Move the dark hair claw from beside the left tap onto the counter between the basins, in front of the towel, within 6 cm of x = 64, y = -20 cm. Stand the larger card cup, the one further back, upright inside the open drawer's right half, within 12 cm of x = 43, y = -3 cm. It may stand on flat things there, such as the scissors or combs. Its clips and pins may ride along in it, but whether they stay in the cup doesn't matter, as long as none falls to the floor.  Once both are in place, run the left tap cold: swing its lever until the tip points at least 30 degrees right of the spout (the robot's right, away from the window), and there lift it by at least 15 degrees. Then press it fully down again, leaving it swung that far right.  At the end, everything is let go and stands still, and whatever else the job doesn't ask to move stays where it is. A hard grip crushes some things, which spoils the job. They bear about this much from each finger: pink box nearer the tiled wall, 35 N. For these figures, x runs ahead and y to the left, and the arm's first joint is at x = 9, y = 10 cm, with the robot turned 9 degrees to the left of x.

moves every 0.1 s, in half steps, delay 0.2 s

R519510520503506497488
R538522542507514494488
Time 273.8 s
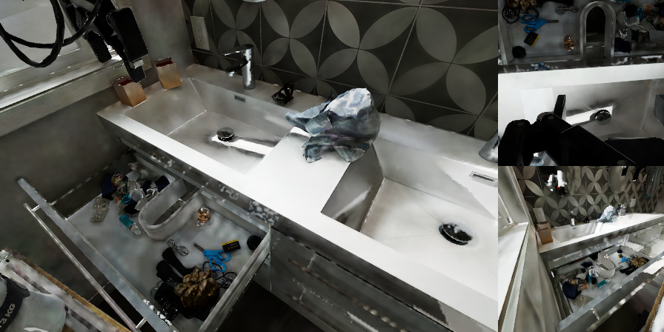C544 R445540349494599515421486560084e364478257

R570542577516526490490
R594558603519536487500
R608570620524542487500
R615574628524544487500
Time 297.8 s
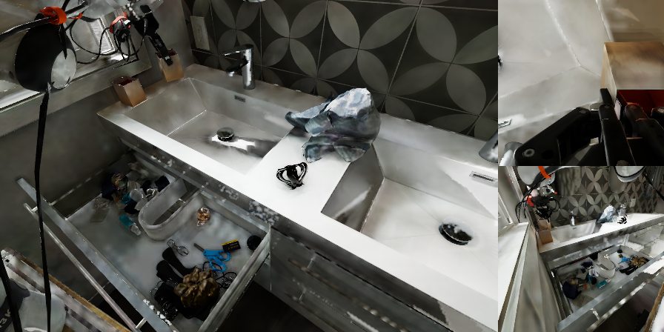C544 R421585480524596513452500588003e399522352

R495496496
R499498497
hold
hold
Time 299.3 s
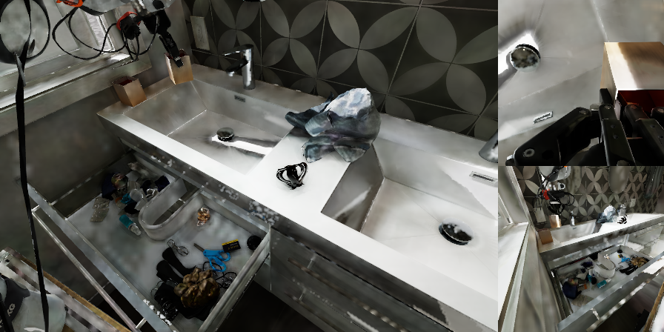C544 R437580460520597512452499588003e408503334

R509508289496488498497
R509508290496488498497
R512504292497488497497
R513502295498488495497
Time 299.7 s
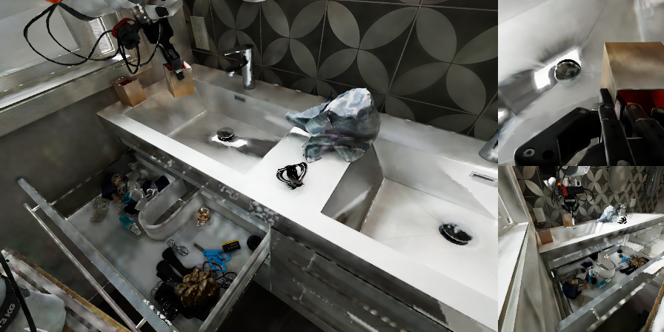C544 R442580433515598510448499586003e403487314

R518500299497488492497
R519500302497488492497
R524498304497488492497
R527496308497488492497
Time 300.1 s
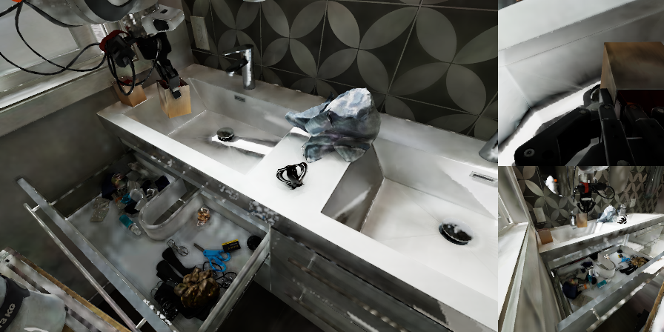C544 R444581405510599508444499583003e386477300

R528496310500488491497
R525498313499488493497
R520498318498486495497
R516504322497486497497
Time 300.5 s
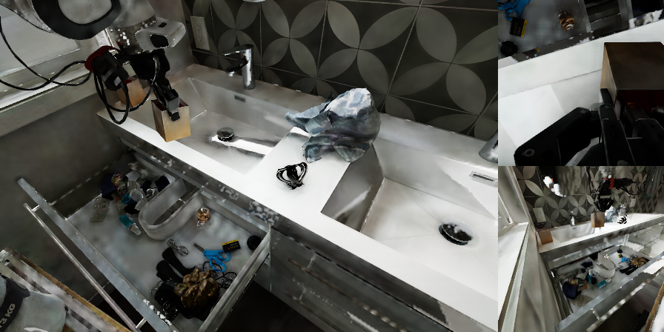C544 R450581373508599506439500580003e367475290

R512510325496486498497
R513556358499488497497
R514598390503490495497
R517642435506492492497
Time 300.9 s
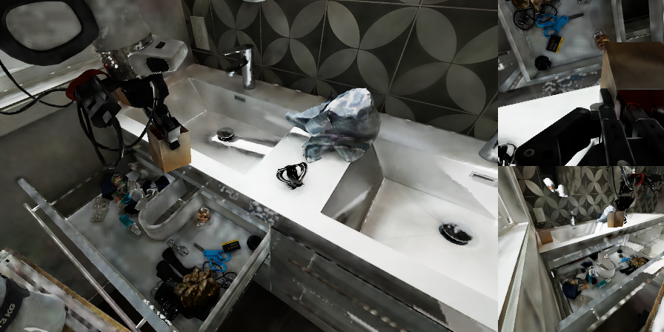C544 R454582349507600506436500577003e358476284

R520668465509494491497
R524682487510494493497
R528688497510494493497
R531688505510496493497
